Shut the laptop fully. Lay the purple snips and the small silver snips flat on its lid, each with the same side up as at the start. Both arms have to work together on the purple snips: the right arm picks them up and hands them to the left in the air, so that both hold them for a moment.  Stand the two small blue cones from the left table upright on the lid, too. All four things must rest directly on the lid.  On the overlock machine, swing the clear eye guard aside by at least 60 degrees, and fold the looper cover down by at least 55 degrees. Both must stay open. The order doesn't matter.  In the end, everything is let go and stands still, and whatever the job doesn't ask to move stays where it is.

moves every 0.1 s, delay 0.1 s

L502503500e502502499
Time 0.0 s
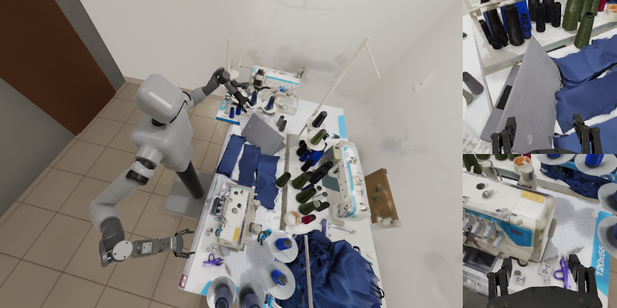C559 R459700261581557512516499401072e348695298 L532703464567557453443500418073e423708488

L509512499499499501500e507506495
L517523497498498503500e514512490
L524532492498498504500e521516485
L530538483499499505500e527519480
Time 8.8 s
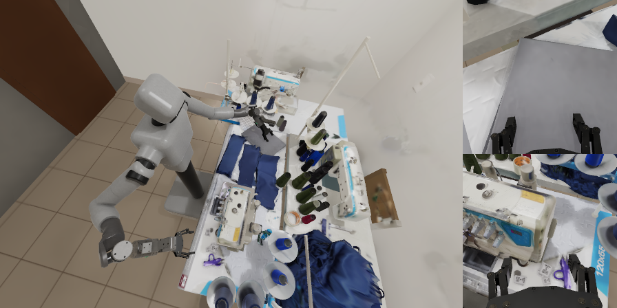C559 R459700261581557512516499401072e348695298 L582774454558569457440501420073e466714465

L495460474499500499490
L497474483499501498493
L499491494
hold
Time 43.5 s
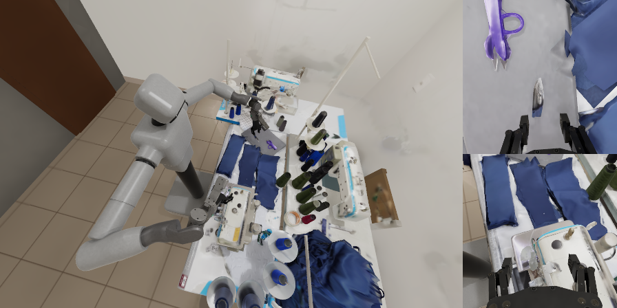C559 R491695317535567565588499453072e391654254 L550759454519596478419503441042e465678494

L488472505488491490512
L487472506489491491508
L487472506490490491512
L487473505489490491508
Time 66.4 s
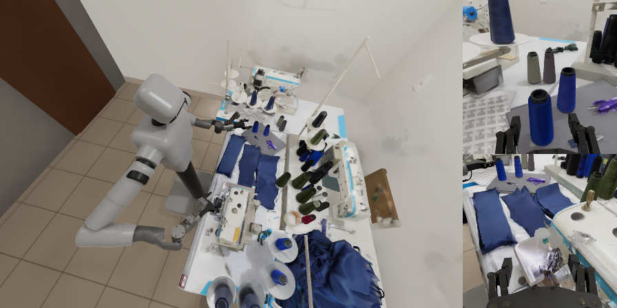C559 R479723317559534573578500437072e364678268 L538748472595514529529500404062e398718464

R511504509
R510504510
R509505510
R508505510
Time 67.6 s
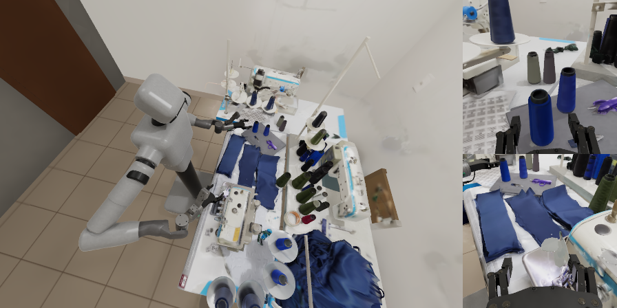C559 R480725330559534573578499438072e367677266 L538748472595514529529500404062e398718464

R494499513
R495499513
R496500514
R496500515
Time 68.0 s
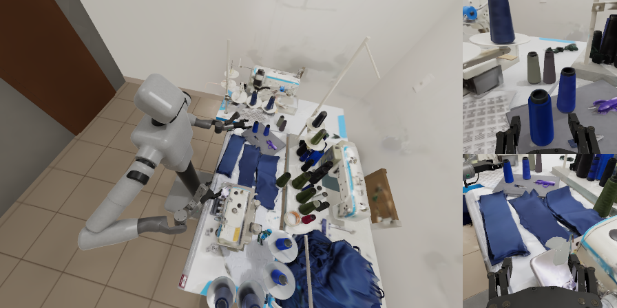C559 R478724335559534573578499438072e365677267 L538748472595514529529500404062e398718464

R498500515
R499499515
R501499515
R502500515
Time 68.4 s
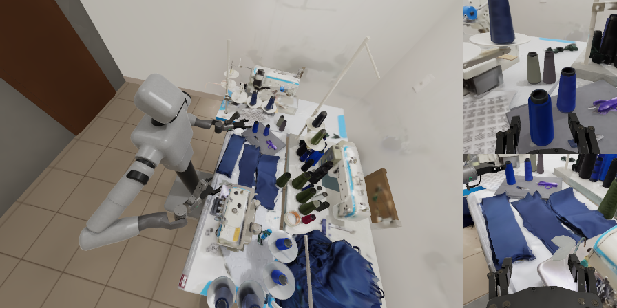C559 R477724340559534573578500437072e365678267 L538748472595514529529500404062e398718464

R497495506500499499500
R492490498501501499500
R490491493504508496500
R489492493506513493500
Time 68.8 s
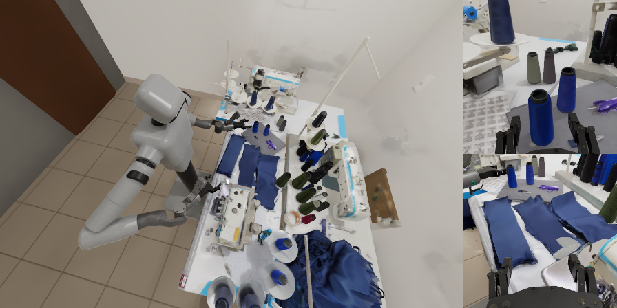C559 R476722342562531572576498436072e363677269 L538748472595514529529500404062e398718464

R488494493508516492500
R489494493508516492500
R488494494508515493500e474492529
R488494494508515493500e476493532
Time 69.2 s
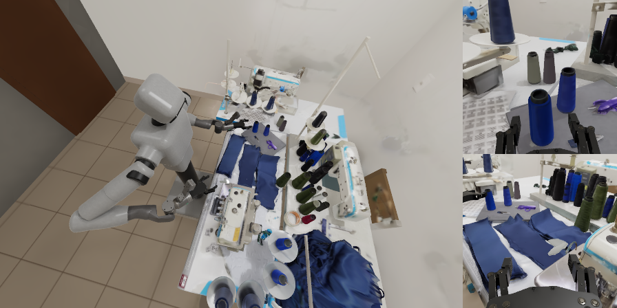C559 R472718339579515560561496421072e348677283 L538748472595514529529500404062e398718464

R488495494508516493500
R489494492509516493500
R493498495506509497500
R497503499502503500500
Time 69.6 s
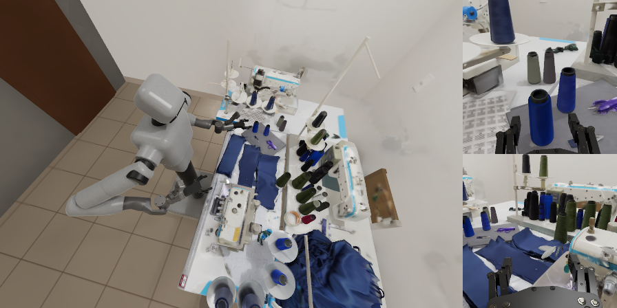C559 R468714336590500543543499410072e340676296 L538748472595514529529500404062e398718464

R499502500
hold
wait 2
R504511489499505501500e499505505
R512537465498518505500e498519520
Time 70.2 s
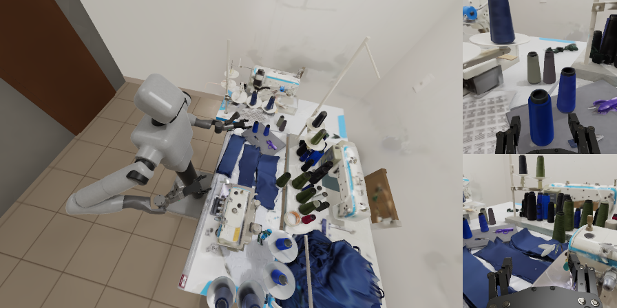C559 R468716335591500540540500409072e339677299 L538748472595514529529500404062e398718464

R516566442498531509500e500535536
R513583439499537511500e506546547
R508584454500535511500e514549550
R506569476502527508500e518543544
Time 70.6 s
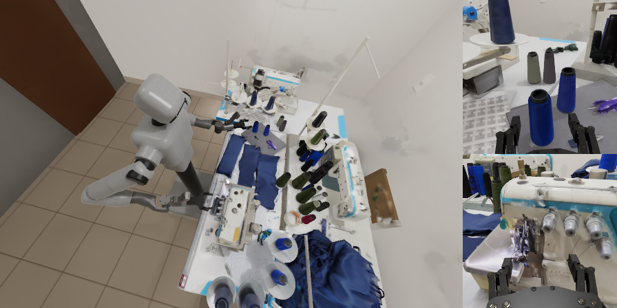C559 R473743313599514497497499400072e340689312 L538748472595514529529500404062e398718464

R505543492502516505500e515528529
R504517500501506502500e508512512
R502503501
hold
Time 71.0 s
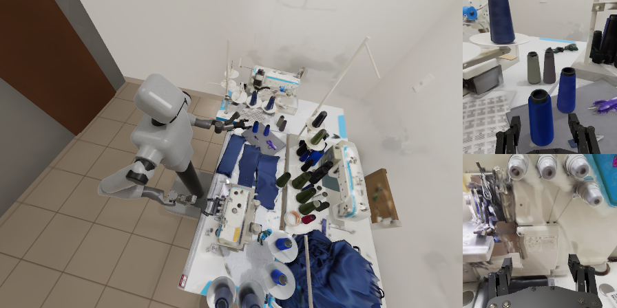C559 R474759309595521478477500403072e345699323 L538748472595514529529500404062e398718464

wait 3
R504499499
R507499499
R511500498
R514500497
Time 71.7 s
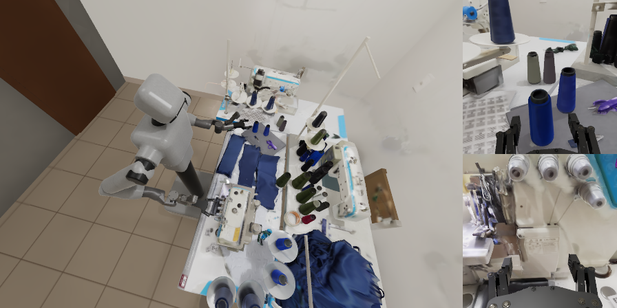C559 R476759309595521478477499403072e346701322 L538748472595514529529500404062e398718464

R515500497
R515499498
R515499498
R515499497
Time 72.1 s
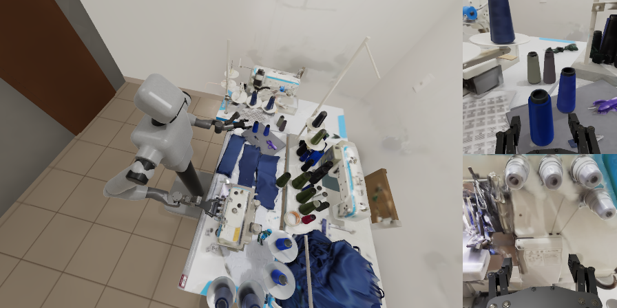C559 R481759308595521478477499403072e349704322 L538748472595514529529500404062e398718464

R512500500
R509500503
R503500506500500500495
R499499506500500500495
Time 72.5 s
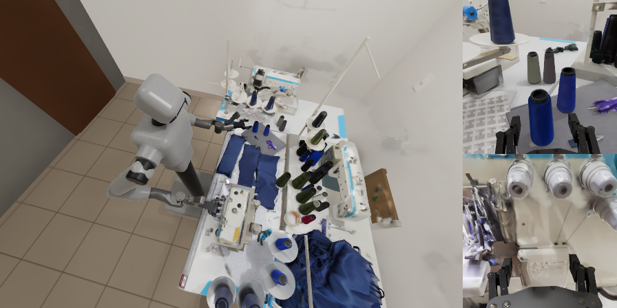C559 R486759308595520477477499403071e351707322 L538748472595514529529500404062e398718464

R493500507
R489500508
R489501508501499500495
R491501507501499500495
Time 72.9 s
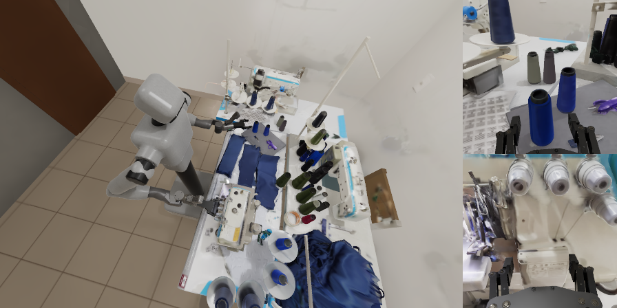C559 R483759308595520476476499403068e350706323 L538748472595514529529500404062e398718464

R493501506501499500491
R495501505500498501491
R496501504500498501491e498497494
R497501505501498500491
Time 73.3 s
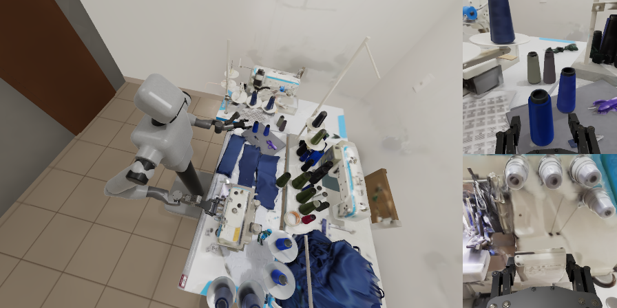C559 R480759308595520475475499403062e348704323 L538748472595514529529500404062e398718464

R496502504501498500495
R496502503500498500495
R495502502500498500495
R494502502500498501506
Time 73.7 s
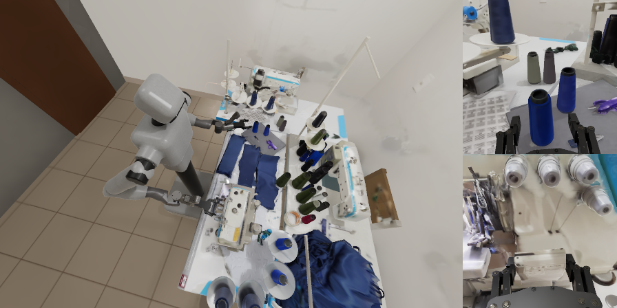C559 R479759308595520476475500403062e348703322 L538748472595514529529500404062e398718464

R491504503
R487506504
R486508504
R486510504
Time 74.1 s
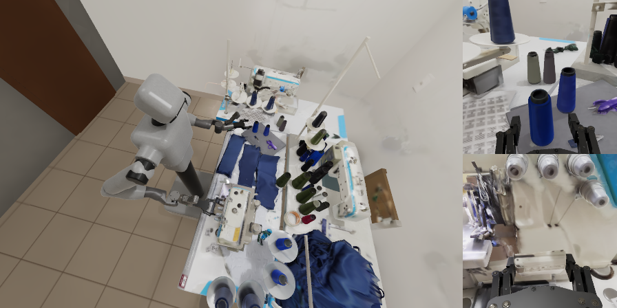C559 R476760309595520477476500403061e346702322 L538748472595514529529500404062e398718464

R486512504
R486514504
R487515504
R487516504
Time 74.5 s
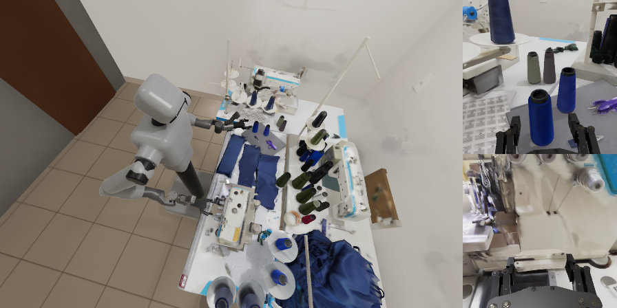C559 R472763310595519477477500403062e346701322 L538748472595514529529500404062e398718464

R489517503
R490517503
R494510502500500501514
R498504501500500501511
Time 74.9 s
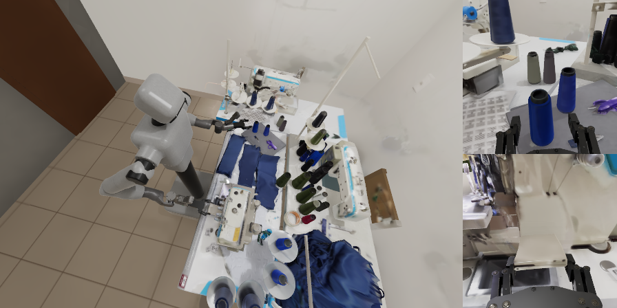C559 R468768311595520477477500403062e346701323 L538748472595514529529500404062e398718464

R500500500500500500508
hold
hold
hold
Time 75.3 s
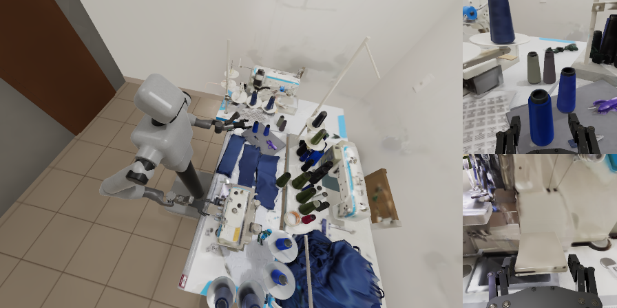C559 R468769311595521477477499403071e345700323 L538748472595514529529500404062e398718464

hold
R492488502
R484475504
R479471505
R479471504
R487483502
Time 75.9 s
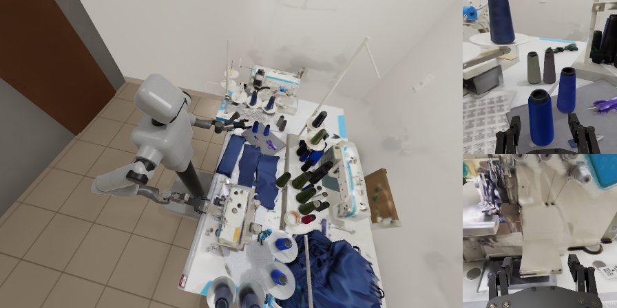C559 R462759312595520477476500403071e341693323 L538748472595514529529500404062e398718464

R495495501
hold
hold
hold
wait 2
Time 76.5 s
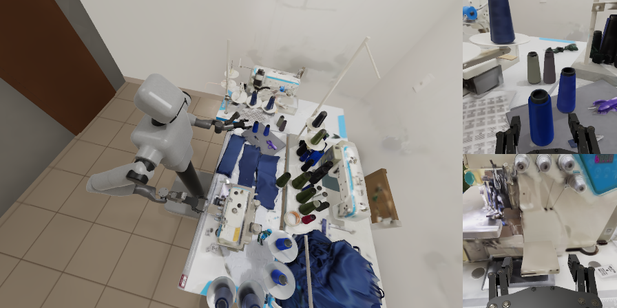C559 R460757313595520477477500403071e338689323 L538748472595514529529500404062e398718464

hold
hold
hold
hold
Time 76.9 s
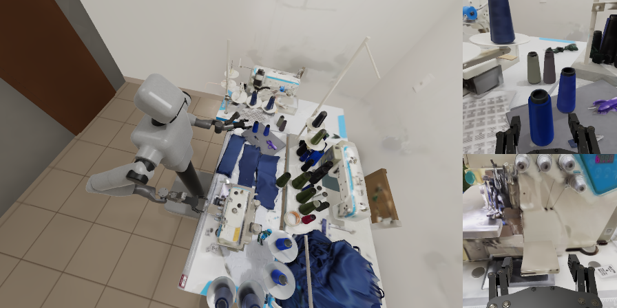C559 R460757313595521477477500403071e338689323 L538748472595514529529500404062e398718464

hold
hold
hold
hold
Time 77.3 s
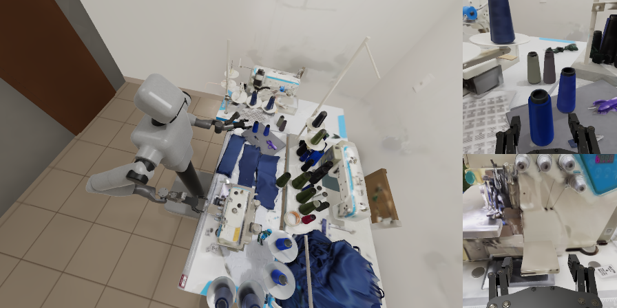C559 R460757313595521477477500403071e338689323 L538748472595514529529500404062e398718464

done
